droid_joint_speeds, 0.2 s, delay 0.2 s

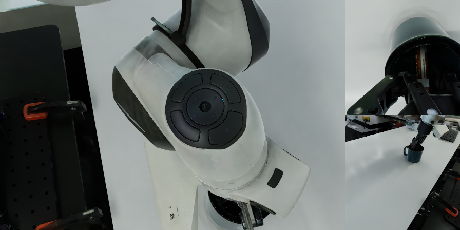R joints -10 16 0 -149 55 178 -64, 449 -139 79, 25 -1 -97, 2 100 0, 31. Camera 296 -297 763, 10 41 -91, 97 -24 0

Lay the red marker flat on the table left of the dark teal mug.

[-0.01, 0.01, 0.00, 0.01, 0.00, 0.00, -0.01, 1.00]
